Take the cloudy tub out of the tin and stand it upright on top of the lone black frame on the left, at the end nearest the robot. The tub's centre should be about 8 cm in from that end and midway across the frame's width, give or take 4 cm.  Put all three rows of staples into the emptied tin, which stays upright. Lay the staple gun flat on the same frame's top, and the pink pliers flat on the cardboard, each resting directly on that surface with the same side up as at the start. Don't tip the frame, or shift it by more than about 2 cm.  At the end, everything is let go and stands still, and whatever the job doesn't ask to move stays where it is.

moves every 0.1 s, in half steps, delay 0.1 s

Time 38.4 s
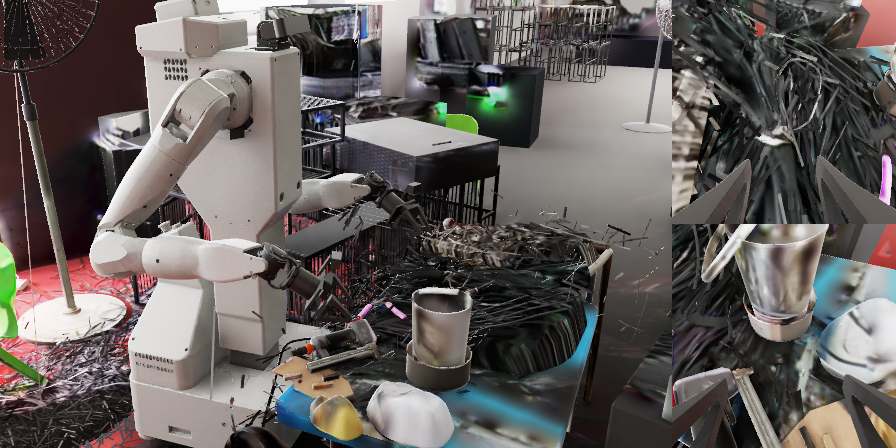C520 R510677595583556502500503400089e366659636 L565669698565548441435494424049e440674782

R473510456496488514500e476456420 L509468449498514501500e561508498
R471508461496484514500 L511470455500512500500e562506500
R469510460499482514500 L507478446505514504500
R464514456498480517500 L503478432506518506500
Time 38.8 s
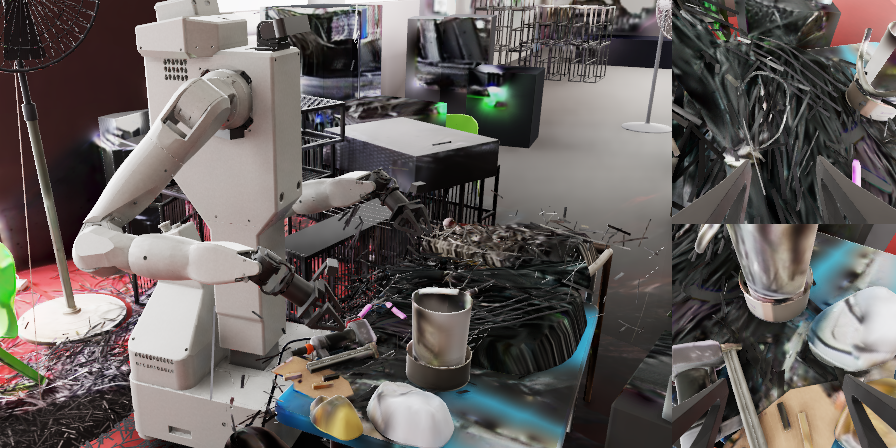C520 R504679586577563510511502401089e362651622 L565666687557551435428492431049e451675780

R474512462498486513500 L509468449500512500500
R474506462497486511500 L508472452501510502500
R470510462498482513500 L499480441503514505500
R462514457495480516500 L495482425508522507500e685454590
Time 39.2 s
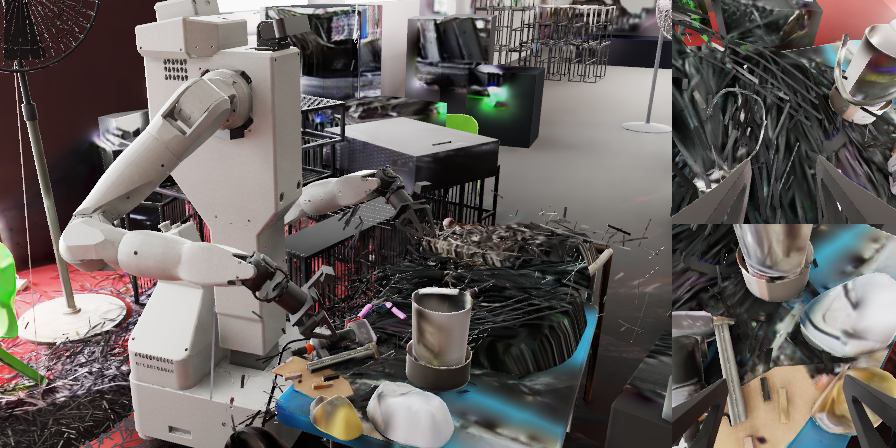C520 R499680579570569517522502403089e360642610 L563662674549551430423488438049e465674781

R474510462495488512500 L513478449510514501500e667454570
R477506462494488510500 L514476442510514501500e668448547
R472510465495484512500 L508478432511516503500e662444524
R467512461494480515500 L504478420511516503500e658442500
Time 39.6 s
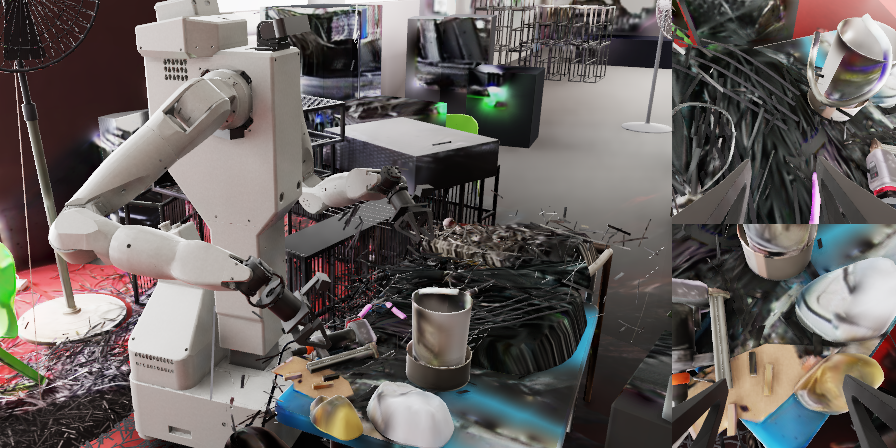C520 R493682570561576523534501406089e359633600 L561661663540557428417488445049e489668789

R476510465494488510500 L508476436508512502500e628448495
R482506471495492507500 L507474430508512502500e624448479
R482508480497492506500e504492491 L507474425510512501500e621444467
R479508479498490508500e504494491 L504474416510514501500e620442452
